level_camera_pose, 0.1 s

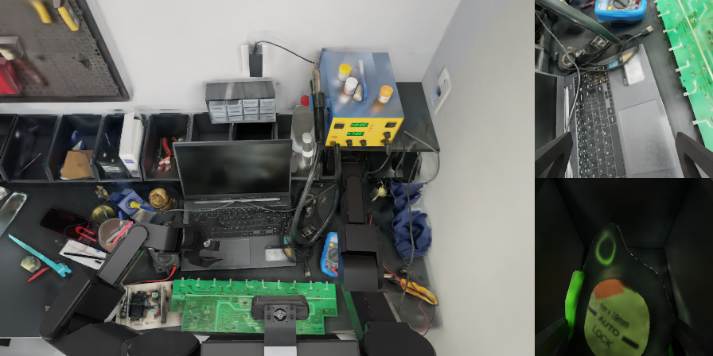R 244 1110 725, -2 57 82, 100 2 1, 67. L -131 1007 357, 73 67 15, -16 38 -91, 84. Camera 1180, 0 87 49, 100 0 0
R561778431498557582600502501067 L467752339573567515484538409084

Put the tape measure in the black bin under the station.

R561782430499564577600502500054 L467752339573567515484538409085
